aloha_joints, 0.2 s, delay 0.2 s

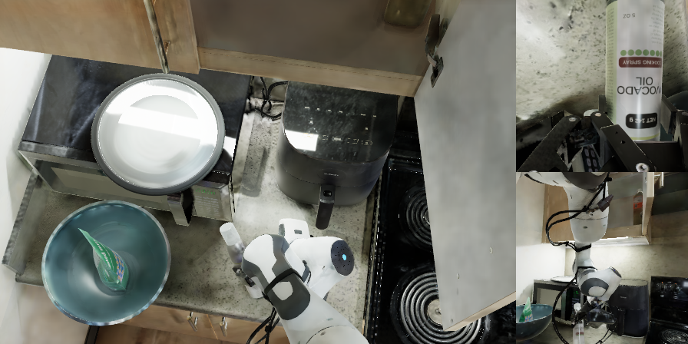R joints -66 26 59 -135 28 148 -85, 527 43 98, 13 58 -80, -80 53 26, 53. Camera 162 -20 1532, 38 3 -92, 9 -100 0
[-1.145, 0.451, 1.029, -2.361, 0.491, 2.590, -1.490, 0.60]

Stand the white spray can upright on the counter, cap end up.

[-1.312, 0.753, 1.143, -2.294, 0.518, 2.509, -1.858, 0.15]
